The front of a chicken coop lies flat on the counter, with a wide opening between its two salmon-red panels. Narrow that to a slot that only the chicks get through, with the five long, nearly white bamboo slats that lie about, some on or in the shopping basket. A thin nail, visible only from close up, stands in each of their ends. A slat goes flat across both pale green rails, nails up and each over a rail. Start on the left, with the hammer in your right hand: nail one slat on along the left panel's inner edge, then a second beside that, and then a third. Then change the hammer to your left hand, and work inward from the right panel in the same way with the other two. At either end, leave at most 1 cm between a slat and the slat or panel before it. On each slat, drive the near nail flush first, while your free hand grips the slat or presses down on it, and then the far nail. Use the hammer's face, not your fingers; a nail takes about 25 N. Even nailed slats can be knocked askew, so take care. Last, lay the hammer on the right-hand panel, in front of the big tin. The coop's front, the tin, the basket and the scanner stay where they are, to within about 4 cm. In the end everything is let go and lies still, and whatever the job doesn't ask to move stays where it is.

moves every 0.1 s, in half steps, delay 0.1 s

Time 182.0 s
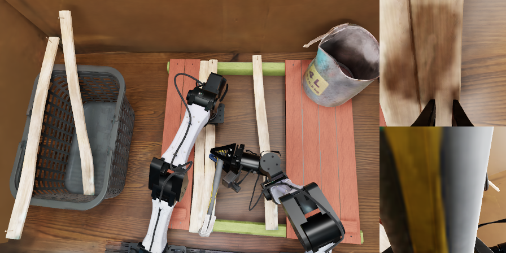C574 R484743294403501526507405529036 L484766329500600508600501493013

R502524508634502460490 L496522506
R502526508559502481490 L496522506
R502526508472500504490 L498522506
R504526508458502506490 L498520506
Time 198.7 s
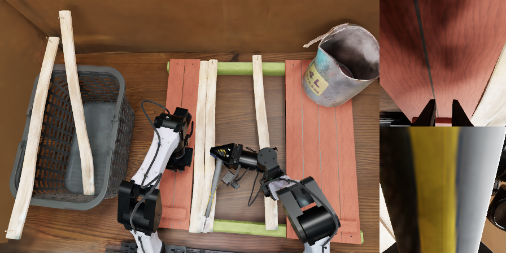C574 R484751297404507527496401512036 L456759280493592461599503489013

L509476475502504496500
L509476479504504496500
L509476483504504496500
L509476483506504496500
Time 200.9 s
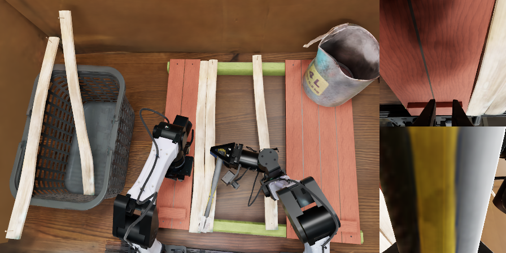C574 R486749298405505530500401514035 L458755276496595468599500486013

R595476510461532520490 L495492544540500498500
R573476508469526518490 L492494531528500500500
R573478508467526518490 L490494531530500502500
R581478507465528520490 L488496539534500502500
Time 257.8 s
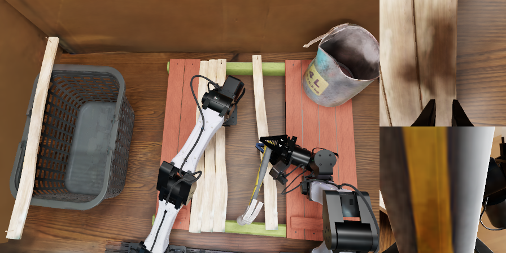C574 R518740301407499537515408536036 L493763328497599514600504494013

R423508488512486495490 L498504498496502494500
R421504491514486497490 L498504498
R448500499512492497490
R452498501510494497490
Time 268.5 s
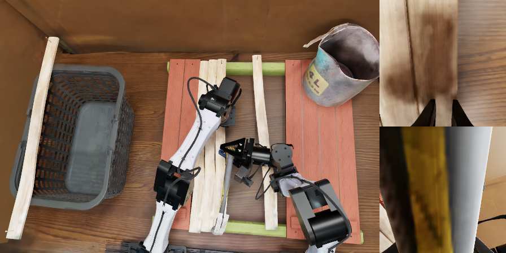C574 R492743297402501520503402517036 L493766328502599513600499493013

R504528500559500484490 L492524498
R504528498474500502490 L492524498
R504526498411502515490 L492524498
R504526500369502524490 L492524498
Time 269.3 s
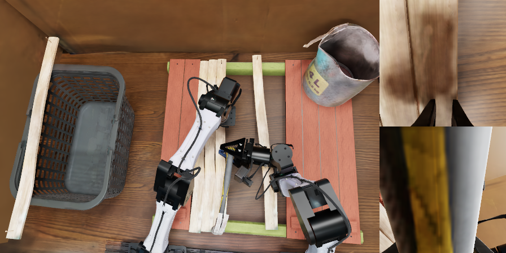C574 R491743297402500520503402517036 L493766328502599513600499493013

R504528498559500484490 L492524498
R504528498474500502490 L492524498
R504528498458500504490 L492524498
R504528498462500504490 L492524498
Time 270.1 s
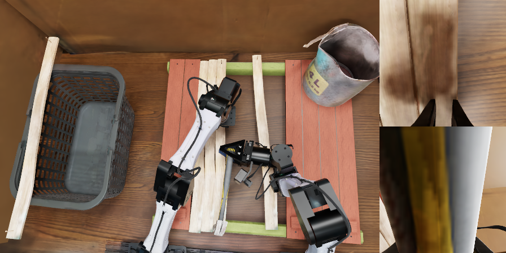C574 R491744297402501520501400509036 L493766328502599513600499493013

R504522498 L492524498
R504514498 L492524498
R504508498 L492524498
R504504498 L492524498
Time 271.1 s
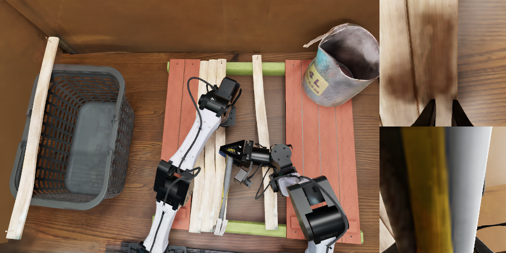C574 R491746297402502519502402520036 L493766328502599513600499493013

R506504500472500504490 L492524498
R506506502543502489490 L492524498
R506504502609500478490 L492524498
R504506502643500472490 L492524498
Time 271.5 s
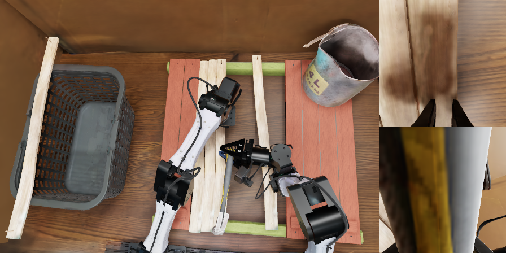C574 R491746297402502519502402519036 L493766328502599513600499493013

R504504502565502486490 L492524498
R506504502476502503490 L494524498
R506504502419504515490 L492524498
R504506502375504523490 L494524498
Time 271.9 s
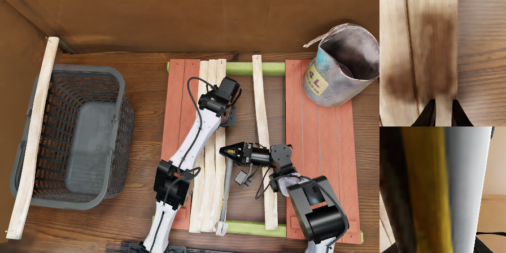C574 R491746297402502519499400508036 L493766328502599513600499493013

R504506502444502509490 L494524498
R504506504526502494490 L492524498
R506506504601502480490 L492524498
R506506504641502472490 L492524498
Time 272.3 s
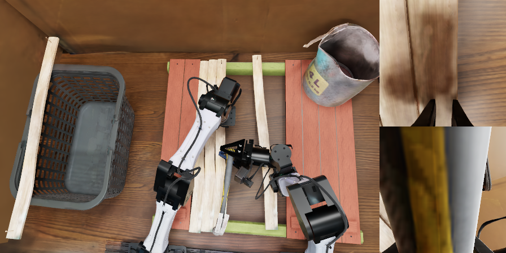C574 R491747297402502519502402519036 L493766328502599513600499493013

R504504504565502486490 L494524498
R504504502478502503490 L492524498
R504504504419504515490 L492524496
R504504504375504523490 L492524498
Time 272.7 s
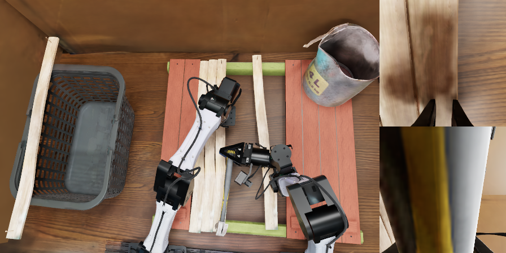C574 R491747296402502518499400507036 L493766328502599514600499493013

R504504504444504509490 L492524496
R504504504526502494490 L492524496
R504504504601502480490 L492524496
R504504504641502472490 L492524496
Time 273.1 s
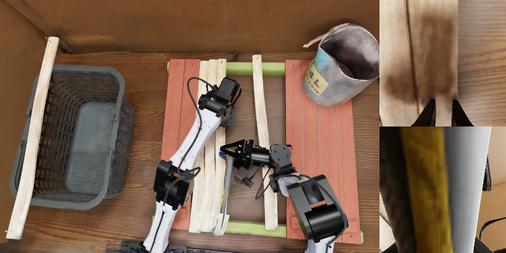C574 R491747296402502518502402519036 L493766328502599514600499493013

R504504504565502486490 L492524496
R504504504478504503490 L492524496
R504502504419504515490 L492524496
R504504504375504523490 L492524496
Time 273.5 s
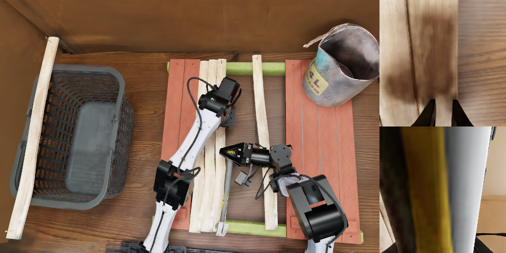C574 R491747296402502518499400508036 L493766328502599514600499493013

R504504506444504509490 L492524496
R504504506526504494490 L492524496
R504504506601502480490 L492524496
R504504506641502474490 L492524496
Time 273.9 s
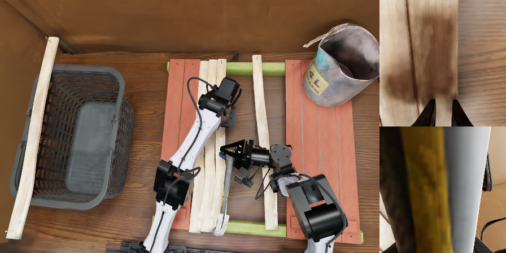C574 R491748296402502518501402519036 L493766328502599514600499493013

R504504506565502488490 L492524496
R504504504478504503490 L492524498
R504506506417504515490 L492524496
R506504506375504523490 L492524498
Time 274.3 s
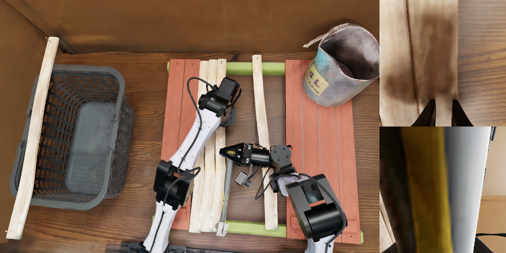C574 R491748296402502518500400507036 L493766328502599514600499493013

R504504506442504509490 L492524496
R504502506526504494490 L494524498
R504502506601504480490 L492524496
R504502506641502472490 L494524498
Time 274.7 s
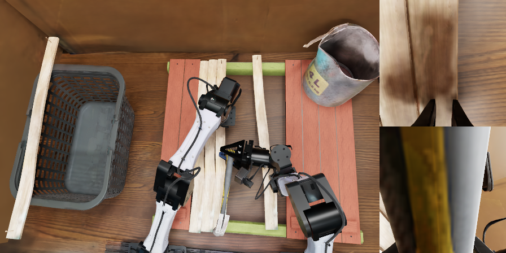C574 R491748296402502518502402520036 L493766328502599514600499493013

R504502506565504486490 L492524496
R504502506478504503490 L492524496
R504500506419506515490 L492524496
R506500506377506523490 L492524496
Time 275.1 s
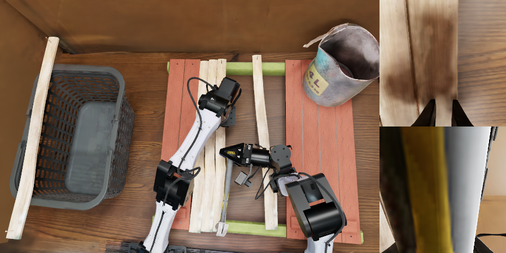C574 R491748296402502518499400508036 L493766328502599514600499493013

R504500506444504509490 L492524496
R504502506528504494490 L492524496
R504504506601502480490 L492524496
R504504506641502474490 L492524496
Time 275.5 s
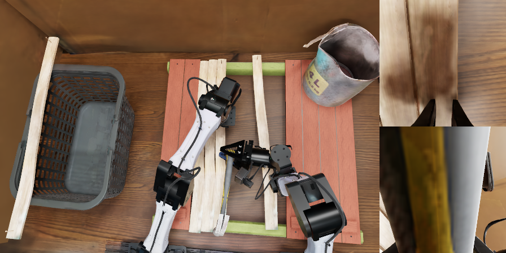C574 R491748296402502518501402519036 L493766328502599514600499493013

R504504506563504488490 L492524496
R506504506478504503490 L492524496
R506506506419504515490 L492524496
R504506506375506523490 L492524496
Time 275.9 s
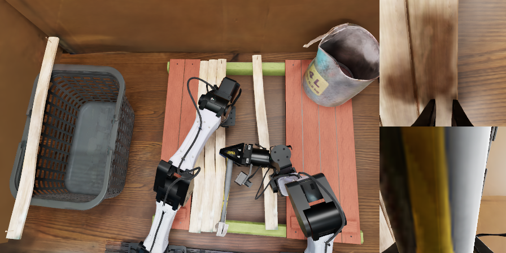C574 R491749296402502518499400507036 L493766328502599514600499493013

R504504506442504509490 L492524498
R506502506526504494490 L492524496
R504502506601504480490 L492524496
R504502506641502472490 L492524496
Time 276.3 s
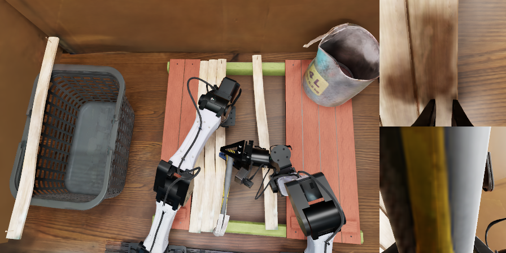C574 R491749296402502518502402519036 L493766328502599514600499493013

R504502506563504486490 L492524496
R504502506478504503490 L492524496
R504498504468504506490 L492524498
R504500504470504506490 L492524496
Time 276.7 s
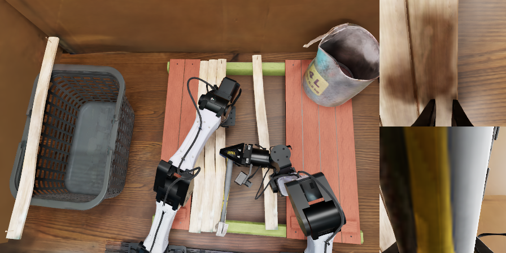C574 R491749296402502518499400505036 L493766328502599514600499493013

R504500504484504503490 L492524498
R504500504492504500490 L492524496
R504502506 L492524496
R504502506 L492524496
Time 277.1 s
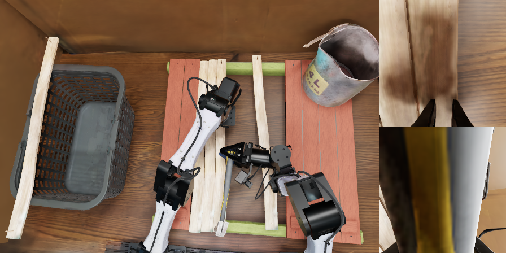C574 R491749296402502518500401511036 L493766328502599514600499493013

R504500504 L492524496
R504502504 L492524496
R504500502 L492524496
R502498502 L492524496
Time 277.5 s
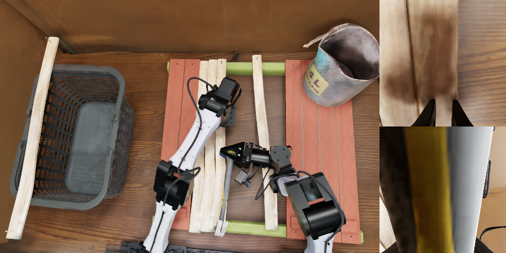C574 R492750297402503520500401512036 L493766328502599514600499493013

R502496502 L492524496
R502496500 L492524496
R502494500 L492524496
R500494500 L492524496
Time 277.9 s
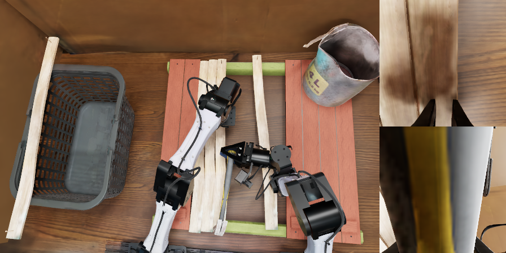C574 R492750297402503520500401513036 L493766328502599514600499493013

R498494500 L492524496
R500494500 L492524496
R496496502490500497490 L492524496
R494500504478500493490 L492524496
R494488504452502505490 L492524496
R494478504431504516490 L492524496
R492480504486498507490 L492524496
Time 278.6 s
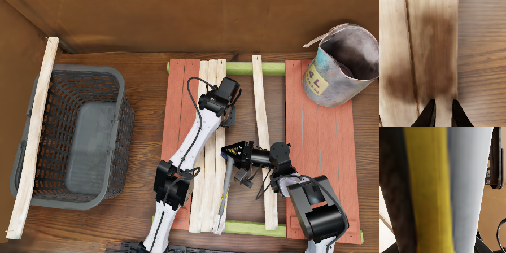C574 R493753297403509521499406535036 L493766328502599514600499493013

R492480502556492493490 L492524496
R492482502617488479490 L492524496
R492480502653486473490 L492524496
R492480502573490488490 L492524496
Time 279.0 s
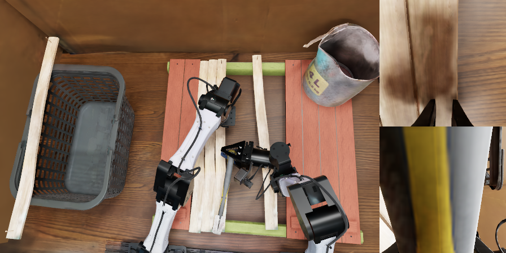C574 R493753297403509521492401506036 L493766328502599514600499493013

R492480502486498507490 L492524496
R492484502429502518490 L492524496
R490486503385504529490 L492524496
R490486503451500515490 L492524496
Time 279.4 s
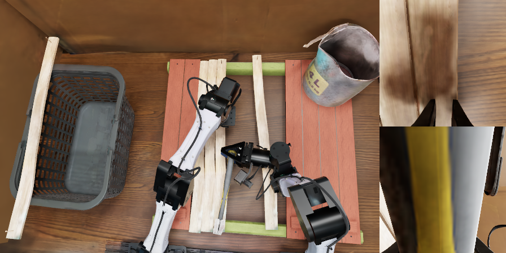C574 R493752297403509522497404526036 L493766328502599514600499493013

R490488503532494496490 L492524496
R490490503605488482490 L492524496
R490490503645484473490 L492524496
R490490503569490488490 L492524496
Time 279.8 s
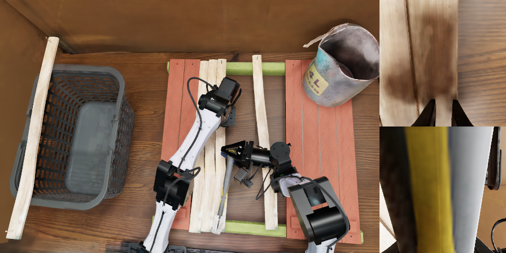C574 R493752298403509522492400506036 L493766328502599514600499493013

R490490503484496507490 L492524496
R490488503427500518490 L492524496
R490490503383504529490 L492524496
R490490503451498515490 L492524496
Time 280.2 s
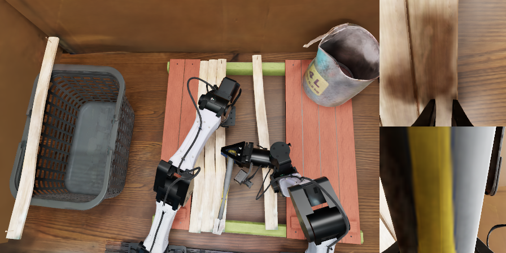C574 R493752297403509522497403526036 L493766328502599514600499493013

R490490503532492496490 L492524496
R490494503605488480490 L494524496
R490492503645484473490 L492524496
R488492503570490490490 L492524496
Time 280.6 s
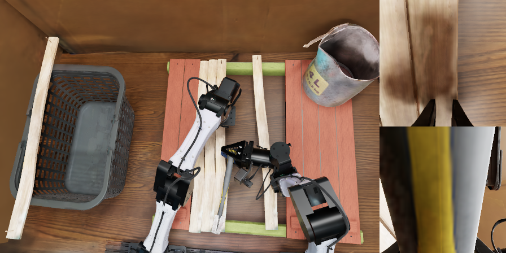C574 R493752298403509522492400505036 L493766328502599514600499493013

R488492503482496507490 L492524496
R488492503425500518490 L492524496496500504500
R488492503381504527490 L492524496
R488492505449498513490 L492524496
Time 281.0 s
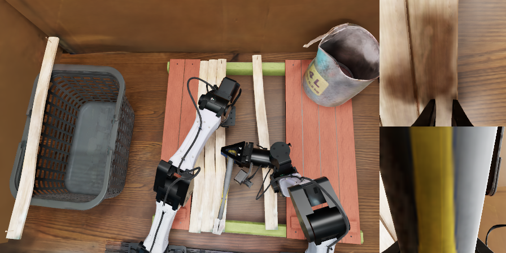C574 R493752297403509522497403525036 L493766328502599514600499493013

R488494505532492496490 L492524496496500504500
R488492505605488482490 L492524496496500504500
R488494505645484473490 L492524496496500504500
R488494505570490490490 L492524496496500504500
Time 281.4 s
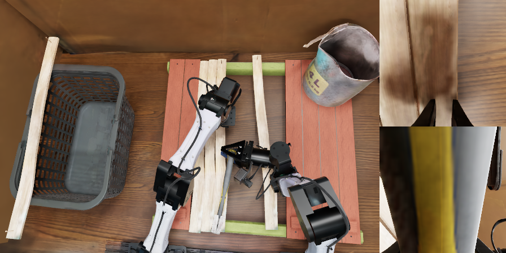C574 R493752298403509522492400505036 L493766328502599514600499493013

R488492505484496507490 L494524496496500506500
R488492505471498510490 L492524496496500506500
R488496503474498508490 L492524498
R488496505488496505490 L492524496
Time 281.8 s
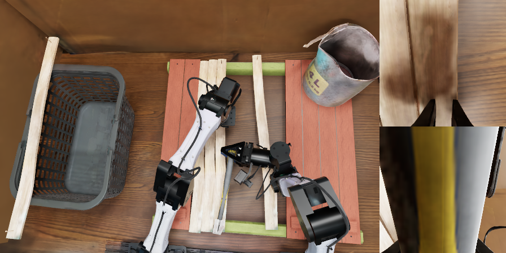C574 R493751298403509522493401511036 L493766328502599514600499493013

R488496505496496504490 L492524498
R488496503 L492524498
R488496503 L492524498
R490500503 L492524498
